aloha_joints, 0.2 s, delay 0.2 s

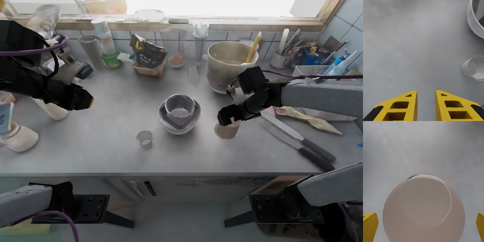R joints 22 86 53 -32 1 2, 315 -216 94, 39 14 -91, 33 -94 0, 92. L joints -5 62 65 -61 11 17, 259 285 239, 51 -24 -83, -43 -90 0, 12. Camera -75 1 568, 61 -1 -79, 0 -100 1
[-0.091, 1.073, 1.133, -1.061, 0.196, 0.299, 0.13, 0.384, 1.507, 0.927, -0.566, 0.022, 0.041, 0.99]

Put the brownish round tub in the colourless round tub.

[-0.091, 1.073, 1.133, -1.061, 0.196, 0.299, 0.12, 0.401, 1.511, 0.950, -0.594, 0.032, 0.056, 1.00]
